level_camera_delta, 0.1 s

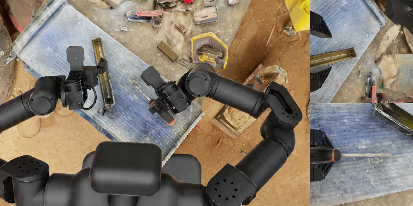R 3 1362 228, -26 96 0, 71 19 68, 26. L -227 1268 371, 0 82 57, 100 0 0, 63. Camera 1429, 0 98 17, 100 0 0

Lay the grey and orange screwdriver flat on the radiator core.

R499508499500500500474 L500500500500500500501
